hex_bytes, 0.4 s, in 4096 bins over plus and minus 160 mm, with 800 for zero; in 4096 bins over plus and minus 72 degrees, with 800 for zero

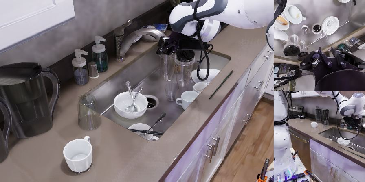R 122 647 1093, -43 85 30, -86 -28 -43, 46. Camera 768, 0 62 78, 100 0 0

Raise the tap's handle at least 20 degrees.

497A6A69E7C368F63F6F8
